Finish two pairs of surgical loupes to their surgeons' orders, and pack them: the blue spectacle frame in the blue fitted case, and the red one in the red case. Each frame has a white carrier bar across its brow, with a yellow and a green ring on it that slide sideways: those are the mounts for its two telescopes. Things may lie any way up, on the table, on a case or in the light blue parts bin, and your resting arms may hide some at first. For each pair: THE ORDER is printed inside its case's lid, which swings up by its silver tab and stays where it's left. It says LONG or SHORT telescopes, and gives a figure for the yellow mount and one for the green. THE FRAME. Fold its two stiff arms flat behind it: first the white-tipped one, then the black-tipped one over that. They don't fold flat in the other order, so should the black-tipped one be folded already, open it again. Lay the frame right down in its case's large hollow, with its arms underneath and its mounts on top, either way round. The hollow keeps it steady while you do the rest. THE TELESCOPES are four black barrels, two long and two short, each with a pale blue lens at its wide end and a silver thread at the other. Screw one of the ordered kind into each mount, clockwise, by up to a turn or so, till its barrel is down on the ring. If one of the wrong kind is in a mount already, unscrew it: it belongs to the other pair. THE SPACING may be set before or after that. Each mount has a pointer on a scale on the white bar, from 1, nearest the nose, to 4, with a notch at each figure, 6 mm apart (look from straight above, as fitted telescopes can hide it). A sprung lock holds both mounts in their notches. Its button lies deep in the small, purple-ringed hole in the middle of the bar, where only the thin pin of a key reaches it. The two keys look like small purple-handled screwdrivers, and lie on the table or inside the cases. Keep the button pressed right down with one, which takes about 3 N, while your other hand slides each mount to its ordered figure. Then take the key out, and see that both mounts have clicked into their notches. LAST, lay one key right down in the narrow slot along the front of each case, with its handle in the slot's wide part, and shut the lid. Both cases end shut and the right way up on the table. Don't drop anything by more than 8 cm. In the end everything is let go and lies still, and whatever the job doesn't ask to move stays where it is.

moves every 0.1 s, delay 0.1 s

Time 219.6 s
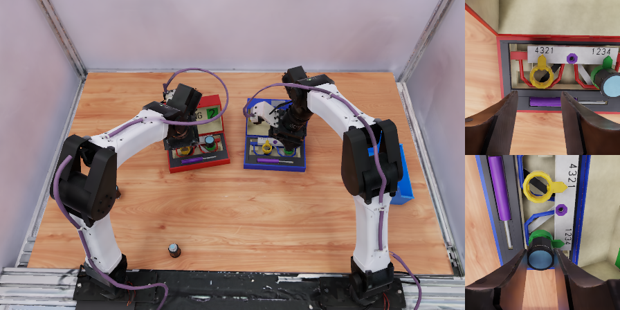C558 R533719400467594508522499598029 L457716399490586551598501518045

R504507512503533499490
R504506511504533499490
R504506511504533499490
R505506511504533499490
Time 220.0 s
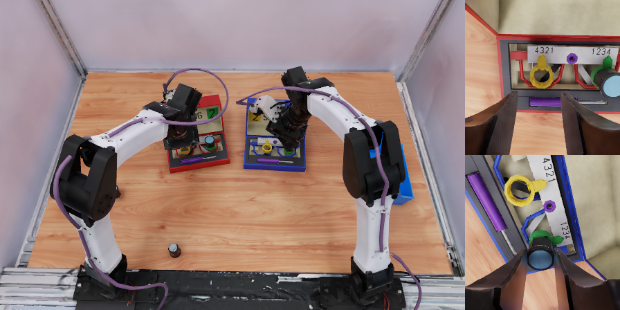C558 R534719400471594517548499588029 L457716399490586551598501518045

R505506511503533499490
R505506510503533499490
R505506510503533499490
R505506509504533499490
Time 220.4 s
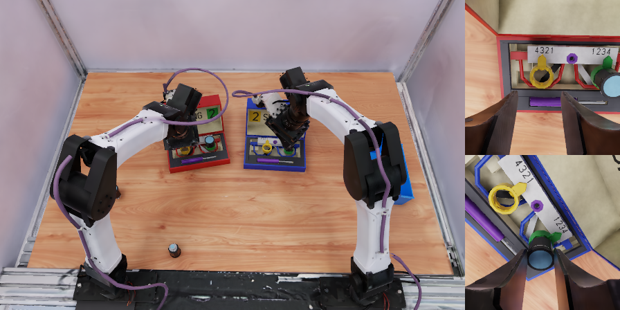C558 R534719401477594523570499571029 L457716399490586551598501518045

R505506509504533499490
R507507506503533499490
R508507503501532498490
R507508502501526498490
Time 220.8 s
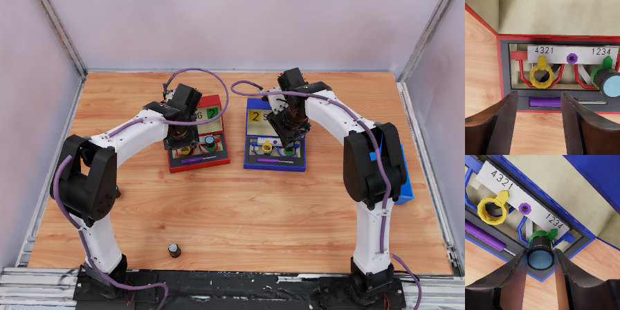C558 R534719402484595529586499550029 L457716399490586551598501518045

R506508501501518498490
R505508501501511498490
R505508501501507498490
R505509501501505498490
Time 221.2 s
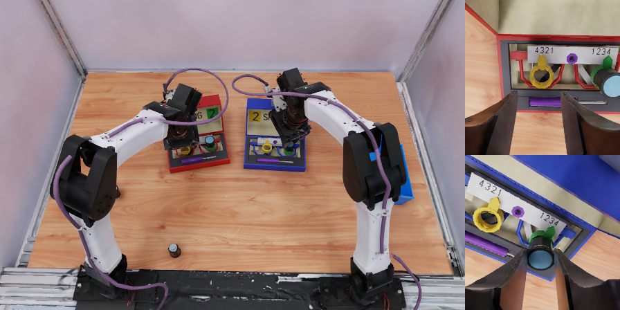C558 R535719402487595530591499542029 L457716399490586551598501518045

R500500500500500500490
hold
hold
hold
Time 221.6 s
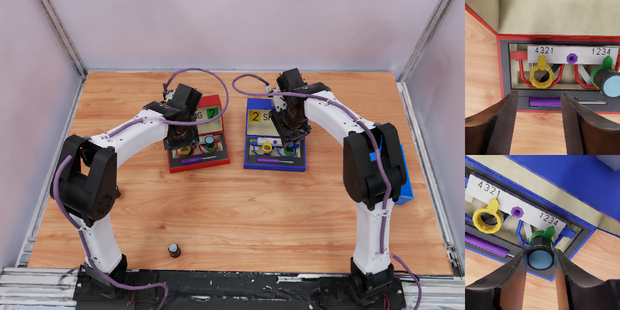C558 R535719402487594530591499541029 L457716399490586551598501518045

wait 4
R503501500500505499490
R505503499500510498490
R507504498500515498490
R508505497500518497490
R509507494499523497490
R511509491497527496490
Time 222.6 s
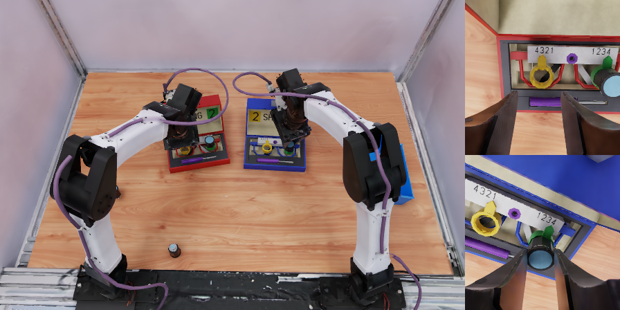C558 R535719401491595531595499531029 L457716399490586551598501518045

R511509491497530496490
R511510491497531496490
R511510491497531496490
R511511491497529496490
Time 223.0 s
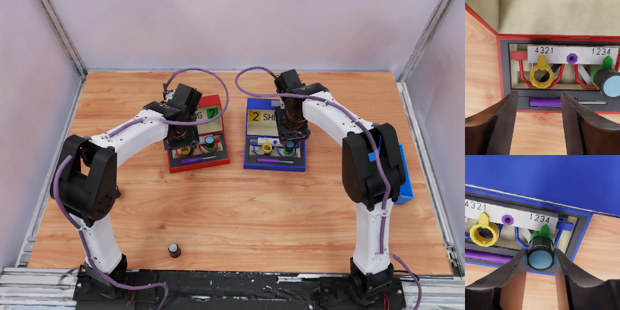C558 R536719402500594534600499504029 L457716399490586551598501518045

R510511491497528496490
R510511492496528496490
R510511492496527496490
R510511492496527496490
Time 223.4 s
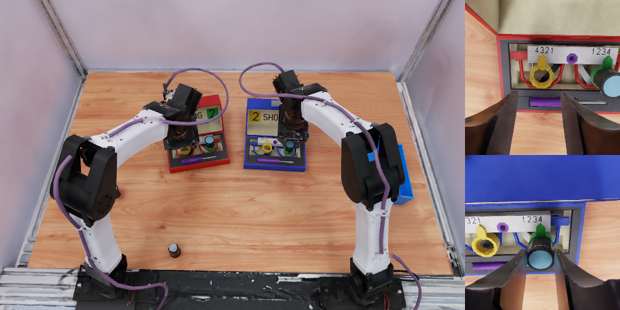C558 R536719402506594533599499484029 L457716399490586551598501518045

R510512491496527496490
R509512491496527495490
R509512491496526495490
R509512491496526495490
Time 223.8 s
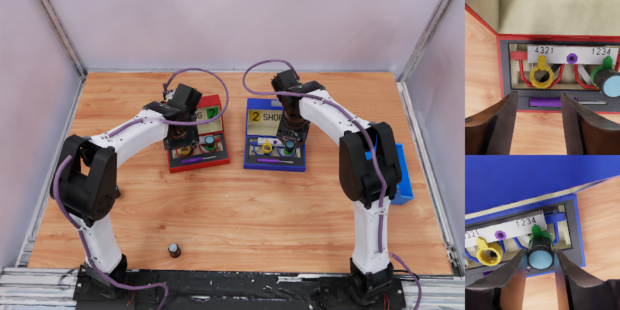C558 R537719401513594531593500462029 L457716399490586551598501518045

R509512491496526496490
R509512491496527496490
R509512491496527496490
R500500500500500500490
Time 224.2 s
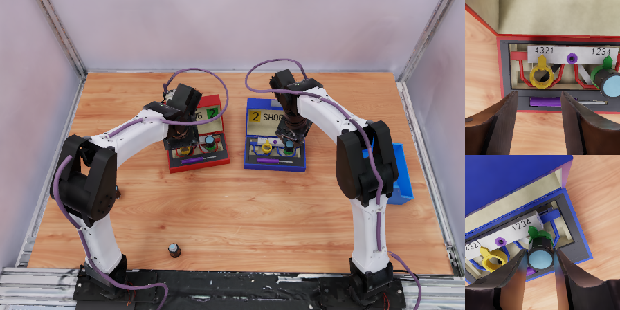C558 R537719401519594527583500444029 L457716399490586551598501518045

R500500500500500500490
hold
R501501498
R501501498
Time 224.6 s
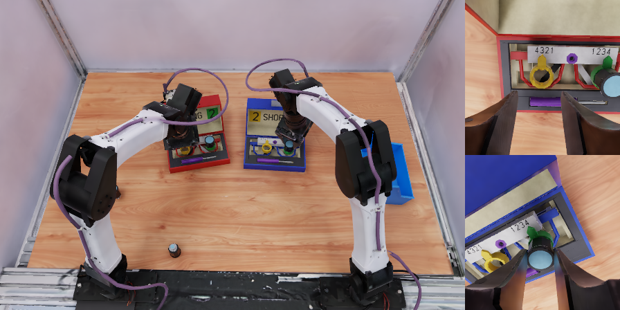C558 R537719401519594527583500444029 L457716399490586551598501518045

R501501498500499499527 L503499497495508501500
R501501498500499499527 L506498493491515503500
R501501499500500499525 L511493494487528506506
L516489497484538508506
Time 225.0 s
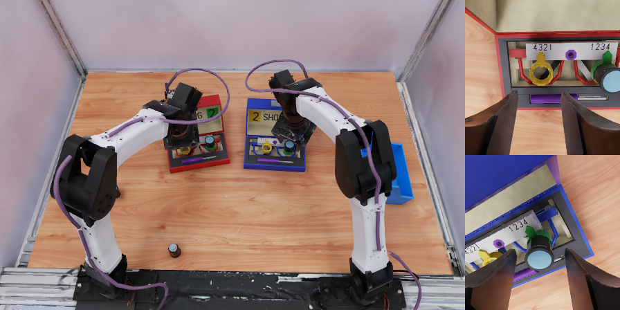C558 R537720400519595526583499444055 L459714399494588547600504505048

R503490498499501499500 L519487498483547508508
R505482494497501498500 L520488496483551508500
R505474495 L519492492483555507505
R503466501 L519494490484556506500
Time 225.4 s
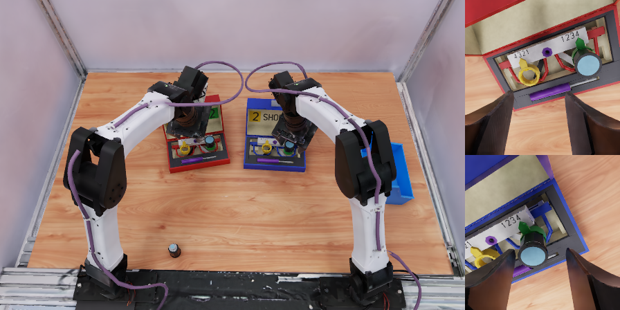C558 R538718398521595522583495445055 L464709402504592538594509468054

R500471508504501501500 L520498490485558504500
R499480511505501502500 L521501490487558502500
R500488509505501502500 L522505491488559500500
R500489509504501501500 L523507491489559498500
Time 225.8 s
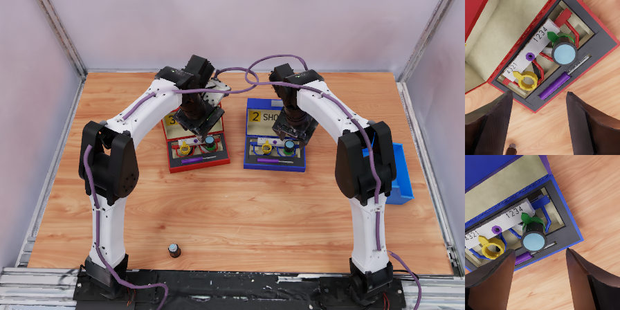C558 R537714399520595523583496444055 L470708404518596521562506422056

R500489509504501501500 L523509493491558495500
R500489509504501501500 L522511493493557492500
R500489509504501501500 L520510492494550491500
R500489509504501501500 L518507492495542490500
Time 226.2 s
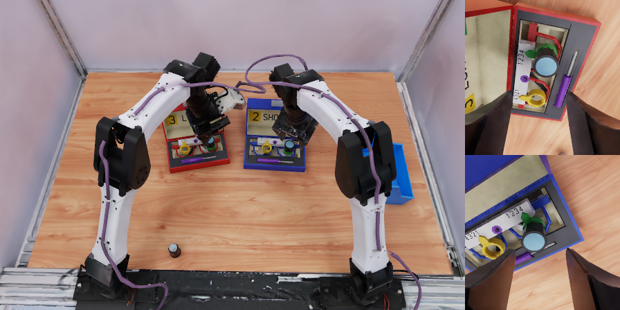C558 R537714399520595523583496444055 L474711404527596507523500403056

R500491508504501501500 L513504498498529492500
R501494505 L509501502501518494500
R502497502 L506500501500510496500
R502498502 L505500500499506496500
